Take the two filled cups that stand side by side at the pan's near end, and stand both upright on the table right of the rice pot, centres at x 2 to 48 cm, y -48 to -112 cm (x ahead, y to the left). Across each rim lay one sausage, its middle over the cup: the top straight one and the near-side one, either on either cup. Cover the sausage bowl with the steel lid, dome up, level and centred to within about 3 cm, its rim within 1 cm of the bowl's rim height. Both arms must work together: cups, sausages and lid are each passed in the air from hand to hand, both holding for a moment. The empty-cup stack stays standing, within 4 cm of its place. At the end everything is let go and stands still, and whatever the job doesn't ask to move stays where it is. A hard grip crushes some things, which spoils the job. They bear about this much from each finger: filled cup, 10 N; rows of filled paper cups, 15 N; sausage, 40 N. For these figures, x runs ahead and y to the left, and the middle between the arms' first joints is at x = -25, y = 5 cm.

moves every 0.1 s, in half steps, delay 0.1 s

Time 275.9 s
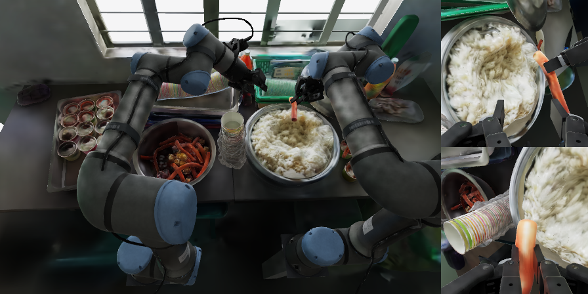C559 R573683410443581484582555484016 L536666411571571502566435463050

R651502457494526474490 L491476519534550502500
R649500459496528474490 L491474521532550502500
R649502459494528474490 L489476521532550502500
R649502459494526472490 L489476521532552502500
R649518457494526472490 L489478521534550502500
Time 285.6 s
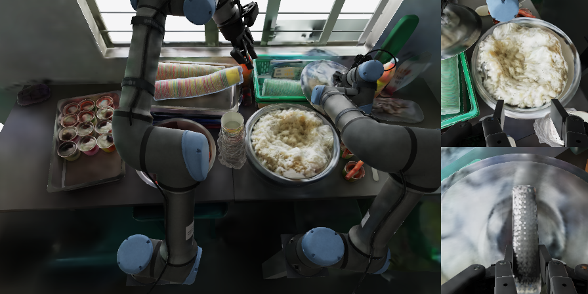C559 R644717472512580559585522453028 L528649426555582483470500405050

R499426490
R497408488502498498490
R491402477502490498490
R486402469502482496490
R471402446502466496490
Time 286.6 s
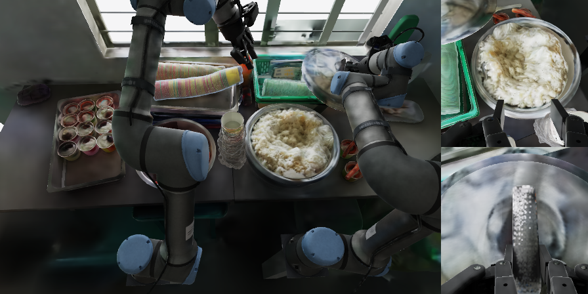C559 R633682453492578561598517492028 L528649426555582483470500405050

R394458437502442492490
R381462443502442492490
R369474450502442492490
R365476452504442492490
R359482453504440492490
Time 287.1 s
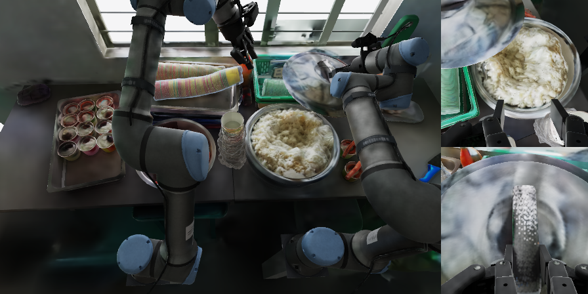C559 R608674439470579554592511536028 L528649426555582483470500405050

R359482453504440492490
R357482453504440492490
R359480453502442492490
R359478453504442494490
R359480453504442494490
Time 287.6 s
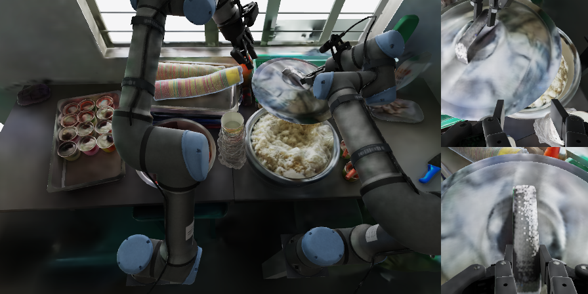C559 R576671429453580537567505574028 L528649426555582483470500405050

R368482456504444494490
R378482460502448492490
R410486470502462494490
R431490478502472496490
R467494488502486500490
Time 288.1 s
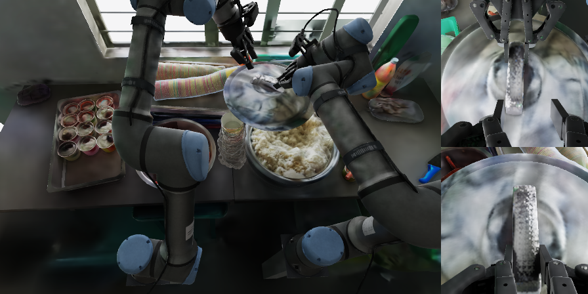C559 R550668421446582519534501594028 L528649426555582483470500405050

R484494495502494500490
hold
hold
R498496498
R498496498
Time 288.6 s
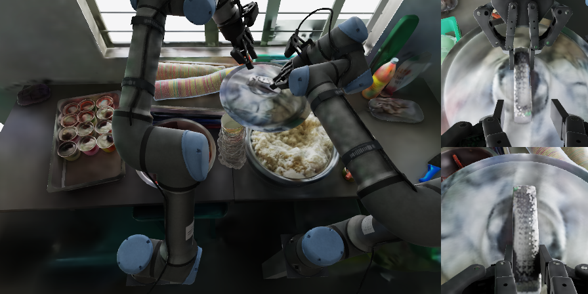C559 R548668420446582517530500595028 L528649426555582483470500405050

hold
hold
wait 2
L512520497
L525538491
L541560486502500502500
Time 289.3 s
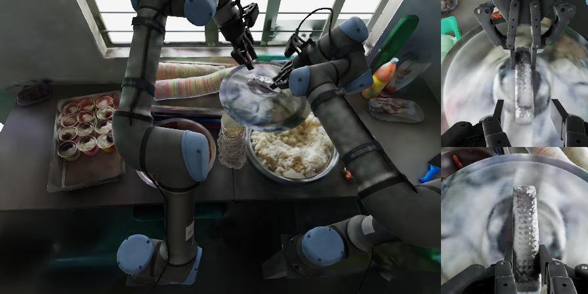C559 R547668419445582517530500595028 L529651425555582483470500405050

L547564485
L543558487
L531544488
L523532491
L521530491
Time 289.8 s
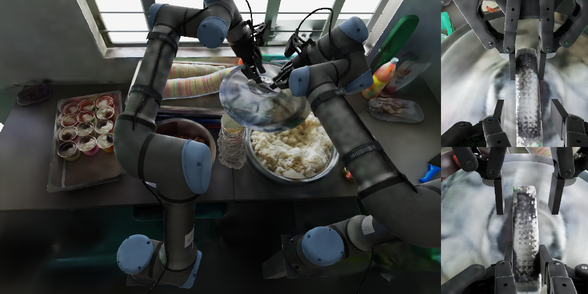C559 R547668419445582517530500595028 L538664423554583483470500405050

L514516495502500500460
L506504496502500498460
L500496498500500500460
L500498498500500500467
L500496500500500500472
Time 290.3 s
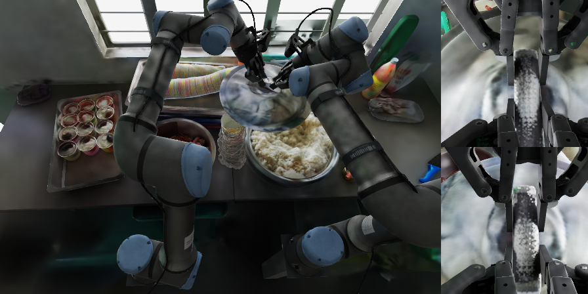C559 R547667420445582518530500595028 L540667422554583484470501405028

L500498500500498498472
L500498500500500500472
hold
hold
hold
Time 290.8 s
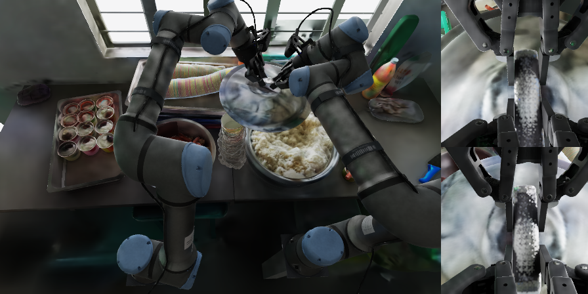C559 R547667419445582517530500595028 L540667422554583484470501405029

hold
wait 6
R500502500498500500521
R500502500498500500521
R500502500500500500521
R500500502500500500514
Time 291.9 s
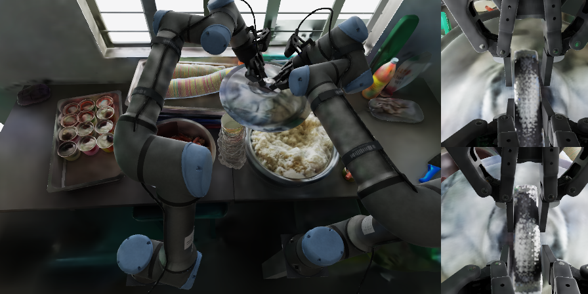C559 R547668419445582517530500595042 L540667422554582484470501405028

hold
hold
hold
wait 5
R512482497
R524466493
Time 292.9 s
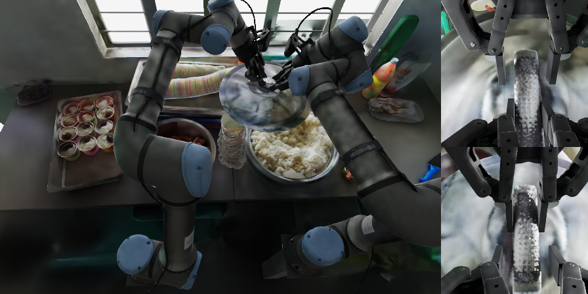C559 R547667419445582517530501595049 L540667422554583484470501405028

R549442485502500500538 L476500493500498500490
R565432478502500500538 L453500487500496500490
R594430470502500500536 L409500474500494498490
R612438465500500500524 L384500467500492498490
R616450463500500500512 L358500459500490498490
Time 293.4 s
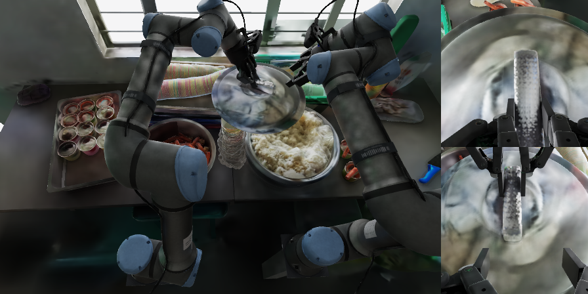C559 R561655415445582517530500595081 L530667419555582485472501404028

R606456464 L352500457500490500490
R580468473 L348500455500490500490
R559476480 L346502455498490500490
R527488490 L346502455498490500490
R510494497 L346502455498490500490
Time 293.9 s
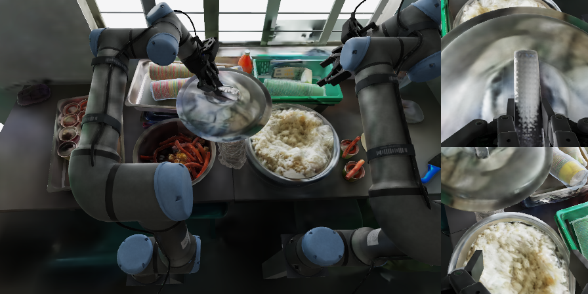C559 R581648409445582517530500596087 L496667410556582489480501402028

L348500455500490500490
L348500455500490500490
L348502455500490500490
L346502455500490500490
L352520455498490500490
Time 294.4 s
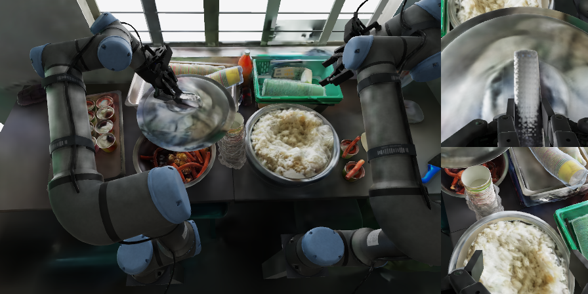C559 R581647409445582517530500595087 L461667400557582493488501401028

L356536455498490500490
L404588464498492498490
L446624473500492498490
L495656486
L511654491
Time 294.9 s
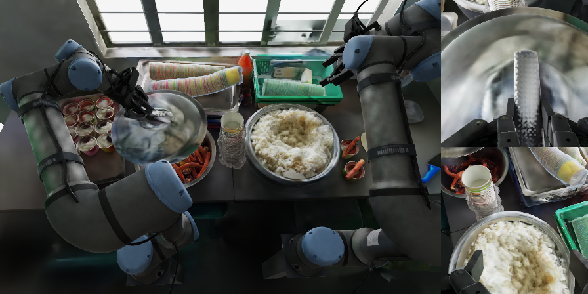C559 R581647409445582517530500595087 L438684392557582497495500400028

L524646497
L526636498500498500490
L522604499
L518578499
L510536501
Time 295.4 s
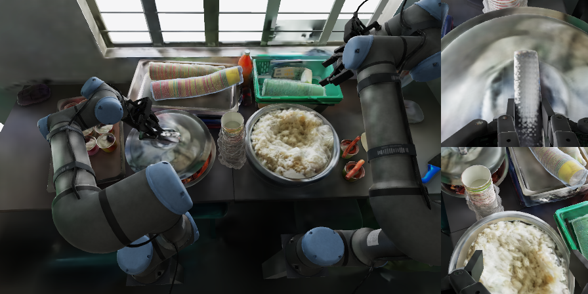C559 R581647409445582517530500595087 L442713391557582498496500400028

L506516500
hold
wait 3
L506522498
L514544499
L516554501
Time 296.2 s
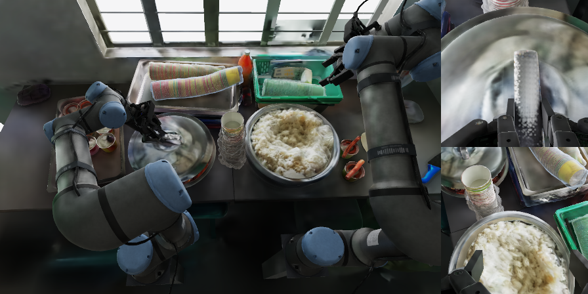C559 R581647409445582517530500595087 L443719391557582498496500400028

L512544501
L504534500
L502530500
L500518500500500500522
L500508500500500500522
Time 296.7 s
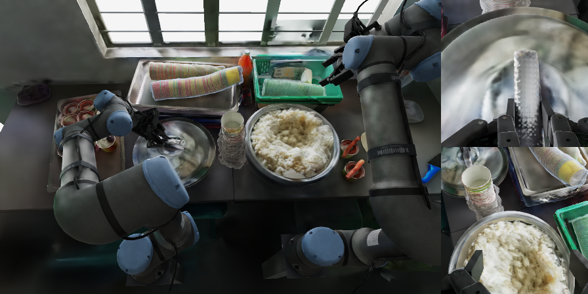C559 R581647409445582517530500595087 L445727391557582498496500400028

L500502500500500500522
L500500500500500500514
hold
hold
hold
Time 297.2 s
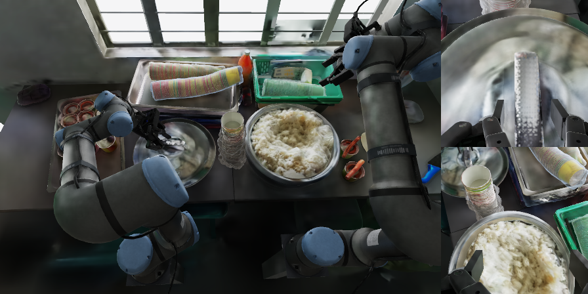C559 R581647409445582517530500595087 L445728391558582498496500400050

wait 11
L488484499
L476468501
L456440503500500500537
L446426503500500500537
L430408502502500500536
L420400501502500502524
